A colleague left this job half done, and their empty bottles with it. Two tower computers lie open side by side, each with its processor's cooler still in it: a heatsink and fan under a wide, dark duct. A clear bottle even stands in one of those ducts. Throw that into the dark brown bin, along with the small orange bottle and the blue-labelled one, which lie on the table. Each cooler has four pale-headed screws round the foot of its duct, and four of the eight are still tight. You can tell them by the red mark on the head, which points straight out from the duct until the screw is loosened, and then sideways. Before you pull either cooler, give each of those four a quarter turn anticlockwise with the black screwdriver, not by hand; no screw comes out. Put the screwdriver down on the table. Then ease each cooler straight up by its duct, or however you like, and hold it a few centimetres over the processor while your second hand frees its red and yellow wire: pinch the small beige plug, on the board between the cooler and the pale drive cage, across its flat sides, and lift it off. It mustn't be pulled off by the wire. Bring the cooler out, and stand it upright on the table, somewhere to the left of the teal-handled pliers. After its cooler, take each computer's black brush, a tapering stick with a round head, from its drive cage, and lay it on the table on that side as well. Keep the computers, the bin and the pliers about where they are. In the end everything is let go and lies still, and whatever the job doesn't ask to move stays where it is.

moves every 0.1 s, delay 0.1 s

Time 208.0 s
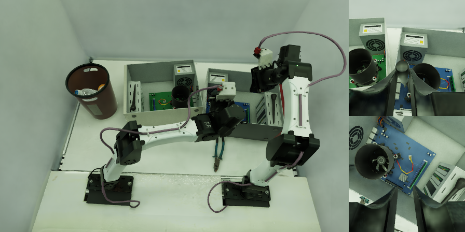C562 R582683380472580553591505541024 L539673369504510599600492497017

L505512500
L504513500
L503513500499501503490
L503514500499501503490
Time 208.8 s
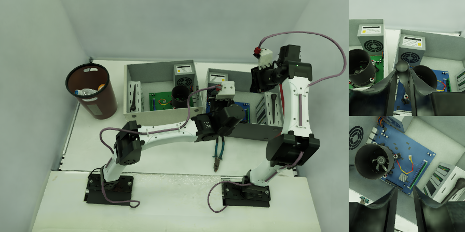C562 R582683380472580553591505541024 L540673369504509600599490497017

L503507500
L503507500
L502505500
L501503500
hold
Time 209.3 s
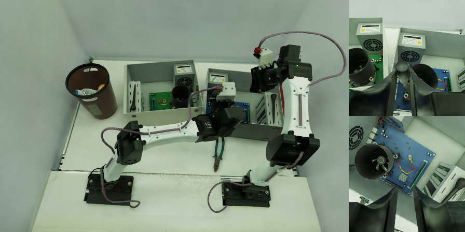C562 R582683380472580553591505541024 L540675369504510599600491497017

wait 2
L497495499499501502490
L495490498498503503490
L489487495494506508490
L483482492492509511490
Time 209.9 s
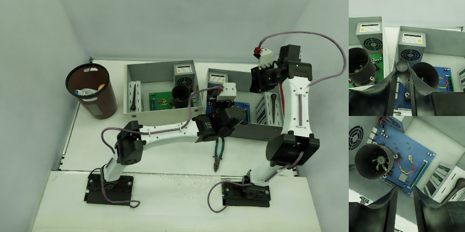C562 R582683380472580553591505541024 L541676369506512599600495495017

L476481489489512512490
L470479487487513511490
L468481485486513510490
L467488483485513511490
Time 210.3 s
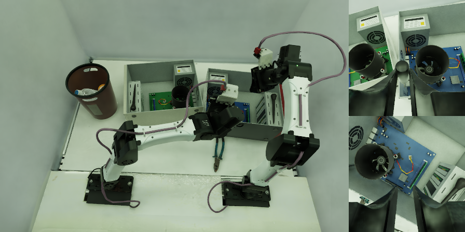C562 R582683380472580553591505541024 L538679365515525596598512482017

L469500484484513512490
L470509485483513514490
L470517484482513515490
L471521482482513516490
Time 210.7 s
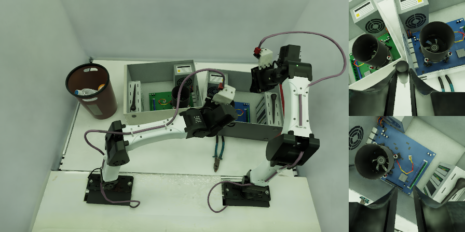C562 R582683380472580553591505541024 L532682360523542588592521466017

L471523481482513516490
L472522480482513515490
L472521480482512514490
L472520480482512514490
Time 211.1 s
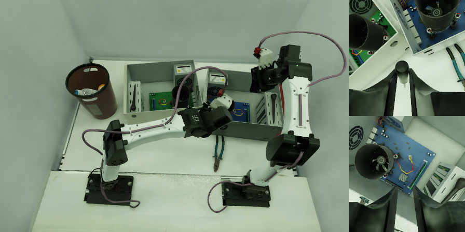C562 R582683380472580553591505541024 L527694354524562575581529449017

L472519479482512514490
L472519479482512514490
L473520479482513514490
L473522479482513515490
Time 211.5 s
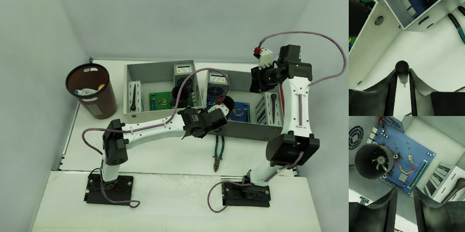C562 R582683380472580553591505541024 L522704347521578559569531434017

L473525479482513515490
L474527479482512516490
L474530478481512517490
L474533478481512518490
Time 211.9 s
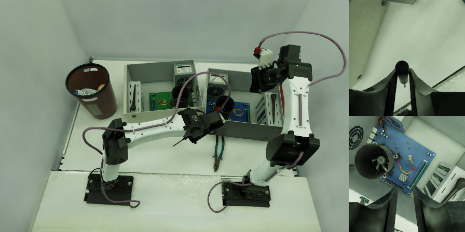C562 R582683380472580553591505541024 L517712340516589542555527421017

L473536478480513519490
L471537478480513520490
L472535478480513519490
L472534477480512519490
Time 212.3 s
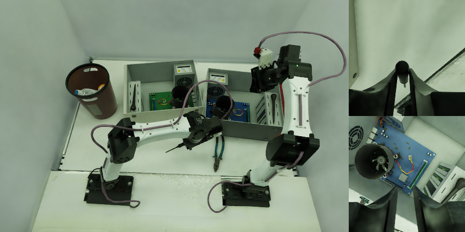C562 R582683380472580553591505541024 L512723334505597524540520410017

L471534477480512518490
L471533478480511518490
L476524483485509514490
L480520487488506511490
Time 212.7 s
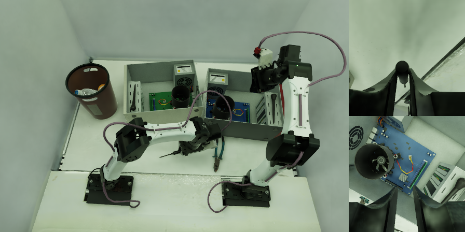C562 R582683380472580553591505541024 L506735328491599508526510404017

L483517490490505509490
L485517492492504508490
L488515493493503507490
L490513495495501505490
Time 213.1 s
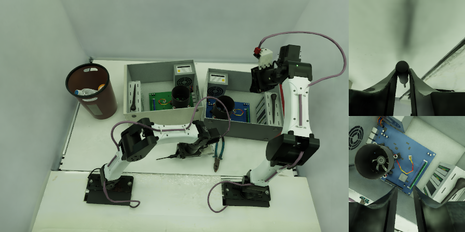C562 R582683380472580553591505541024 L503741325484599500520504402017

L493510497496500503490
L494509498497500502490
L495509499498499502490
L494508499498499502490
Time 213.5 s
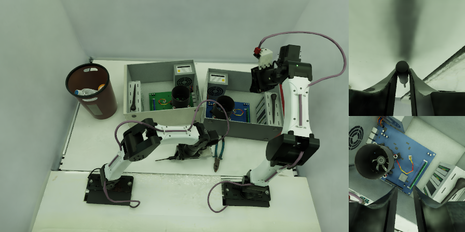C562 R582683380472580553591505541024 L502745324482598498518502402017

L494508499498499502490
L494507499498499502490
L495505499498499502490
L495503499498499502490
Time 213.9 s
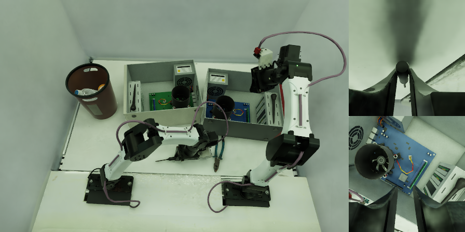C562 R582683380472580553591505541024 L502748324482598498518502402017

L494500499498499503490
L494499499498499503490
L493499499498499503490
L493499499498499503490
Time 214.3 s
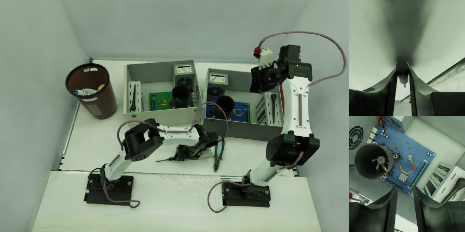C562 R582683380472580553591505541024 L502749324482598498518502402017

L494498499498499503490
L494498499498499503490
L494498499
L496497500
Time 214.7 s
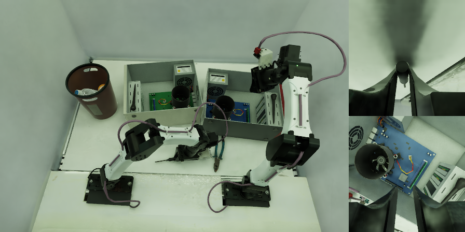C562 R582683380472580553591505541024 L501749324481598497518501402017

L499497501
L501498501
L502498501
L503499501
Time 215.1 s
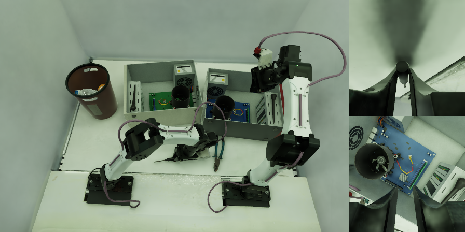C562 R582683380472580553591505541024 L500749323479598496519500402017

L503499501
L503499501
L503499501
L503499501
L503499501
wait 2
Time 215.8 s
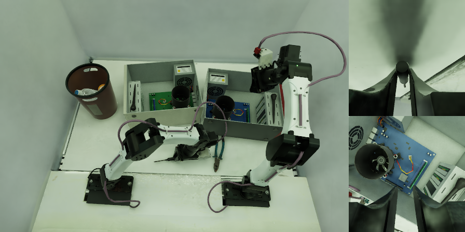C562 R582683380472580553591505541024 L501748324480598496519500402017

hold
hold
R500502503 L500501500500500499518
R500504504 L500501500500500499518
R500509509500498499500 L500501500500500500516
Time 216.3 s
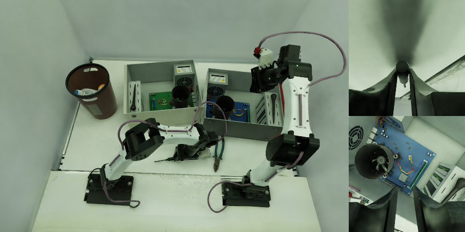C562 R582683380472580553591505541024 L501748324480598496519500402025

R501515514500498498500
R501522521499497497500 L500495500
R502528525499496496500 L500490500
R502532525499496495500 L500477500500500498500
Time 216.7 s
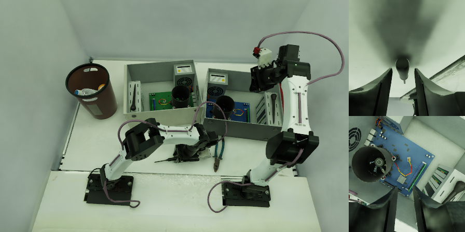C562 R582686383473581553591504541024 L501748324480598496519500402034

R500532524500495495500 L501464501
R499530519501496495500 L506455504501501492492
R498529516501496496500 L511448506501502487492
R498530511501497497500 L516447510501504480494
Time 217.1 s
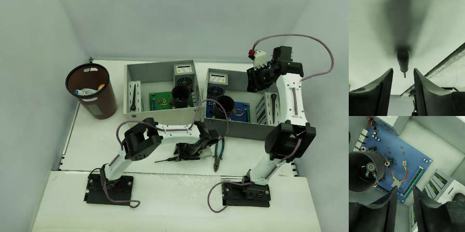C562 R583694388473582550590502544024 L502743324481598496518499402029

R498530509501498497500 L520450511501505476500
R497530507501498498500 L523455512501506473500
R497528507502498498500 L528458513502507471500
R496525507503498498500 L531460514502507470500
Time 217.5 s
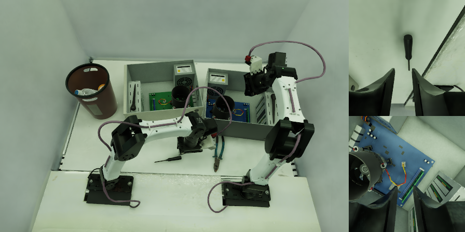C562 R583703389473583549590503544024 L506730328501600497515497401026

R496524507504498498500 L532462513502508470500
R496522506504499498500 L532462513502508469500
R496521506504499498500 L533462513502508468500
R496518506504499498500 L533460512502508468500
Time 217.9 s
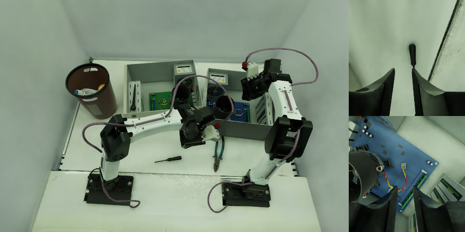C562 R583713389473584548589503545024 L513720332525597497508494400026

R496517506504499498500 L534460512502508468500
R496516505504499498500 L535459512502508467500
R496517505504499498500 L534459511502508467500
R496516504503499498500 L537457513503508467500
